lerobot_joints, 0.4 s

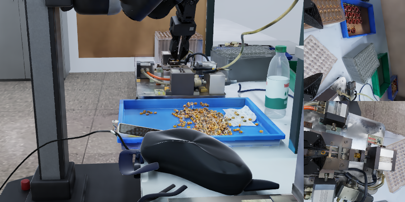R joints -33 -39 63 -133 12 66 65, 285 -14 134, -6 44 -90, 99 14 0, 8. L joints 34 9 60 -140 1 45 -76, 268 446 255, 74 -30 -60, -39 -92 -1, 92. Camera 83 -1485 417, 7 95 -29, 100 -7 0
{"right_j1.pos": -33.0, "right_j2.pos": -39.3, "right_j3.pos": 63.1, "right_j4.pos": -133.2, "right_j5.pos": 12.1, "right_j6.pos": 66.0, "right_j7.pos": 64.7, "right_grip.pos": 9, "left_j1.pos": 33.7, "left_j2.pos": 9.0, "left_j3.pos": 59.8, "left_j4.pos": -140.0, "left_j5.pos": 0.8, "left_j6.pos": 44.9, "left_j7.pos": -75.8, "left_grip.pos": 100}

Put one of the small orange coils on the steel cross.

{"right_j1.pos": -32.8, "right_j2.pos": -37.5, "right_j3.pos": 64.6, "right_j4.pos": -131.6, "right_j5.pos": 12.6, "right_j6.pos": 66.0, "right_j7.pos": 63.6, "right_grip.pos": 0, "left_j1.pos": 33.7, "left_j2.pos": 9.0, "left_j3.pos": 59.8, "left_j4.pos": -140.0, "left_j5.pos": 0.8, "left_j6.pos": 44.9, "left_j7.pos": -75.8, "left_grip.pos": 100}
